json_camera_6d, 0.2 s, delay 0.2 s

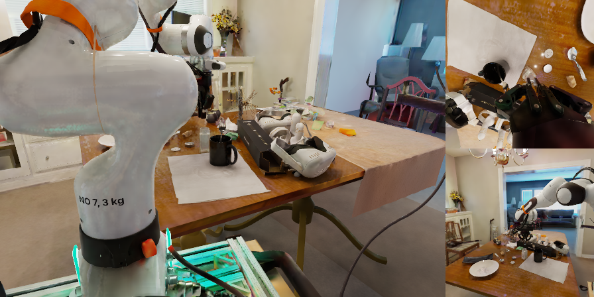R -80 -131 1067, -3 94 35, -59 -30 75, 15. Camera 416, 1 -94 -35
{"arm": {"position": [-0.080, -0.131, 1.067], "rotation": [-0.808, 0.185, -0.559, -0.589, -0.296, 0.752], "gripper": 0.015}}

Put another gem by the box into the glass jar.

{"arm": {"position": [-0.076, -0.108, 1.083], "rotation": [-0.828, 0.187, -0.528, -0.560, -0.298, 0.773], "gripper": 0.000}}
